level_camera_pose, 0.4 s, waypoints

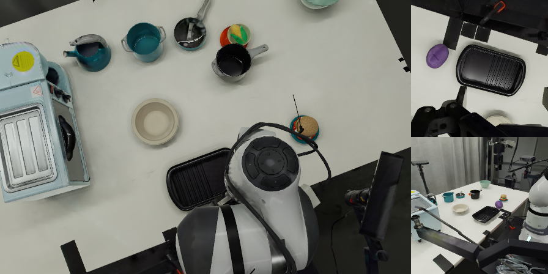R 75 732 -18, 0 99 -12, -81 -7 -59, 88. Camera 1113, 0 99 14, 100 0 0
R519683246500599488419493441088

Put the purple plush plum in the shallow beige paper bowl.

R539721261499600494403498477088
